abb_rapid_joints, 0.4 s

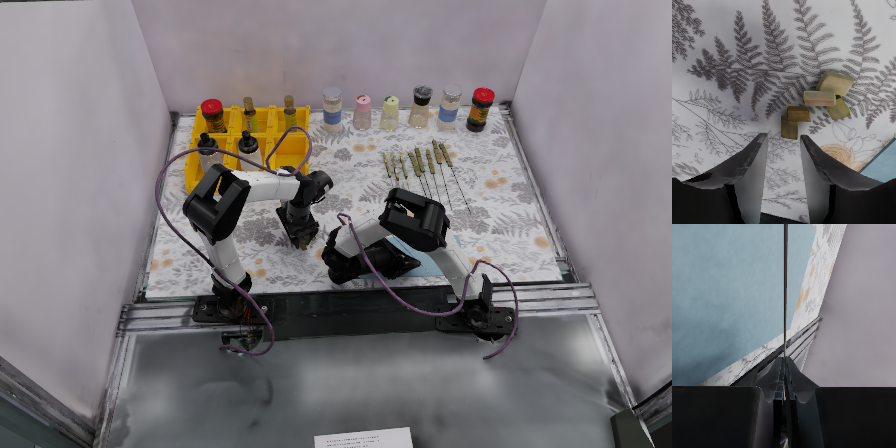R joints 75 124 71 -88 44 61, 138 -155 47, 53 -73 -43, 27 -34 90, 1. L joints -40 89 52 -49 -14 -69, 202 149 29, 21 14 -97, 50 -86 -2, 25. Camera -593 17 1155, 61 3 -79, 4 -100 0
T_ROB_R: MoveAbsJ [75.5,124.4,70.5,-88.2,43.7,60.5], vmax, fine, tool0;
T_ROB_R: g_MoveTo 1.0;
T_ROB_L: MoveAbsJ [-39.7,89.4,52.3,-48.7,-13.8,-68.7], vmax, fine, tool0;
T_ROB_L: g_MoveTo 25.5;

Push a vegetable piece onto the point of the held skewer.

T_ROB_R: g_MoveTo 0.0;
T_ROB_L: MoveAbsJ [-39.8,88.0,53.8,-50.1,-13.9,-68.5], vmax, fine, tool0;
T_ROB_L: g_MoveTo 26.2;
